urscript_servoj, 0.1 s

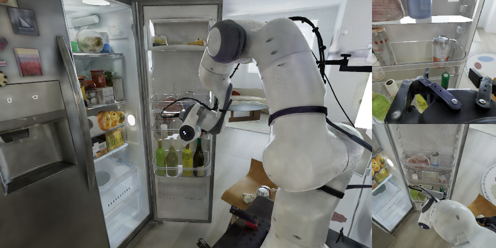R joints -16 31 -8 -116 -132 133 -25, 623 -378 1003, 51 -81 -28, -85 -53 0, 83. Camera -34 433 1384, 64 -70 -32, -74 -68 0
servoj([-0.2831, 0.5391, -0.1314, -2.0318, -2.2959, 2.3290, -0.4373])
rq_move(15)

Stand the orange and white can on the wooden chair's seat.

servoj([-0.2842, 0.5425, -0.1328, -2.0256, -2.2944, 2.3302, -0.4386])
rq_move(14)
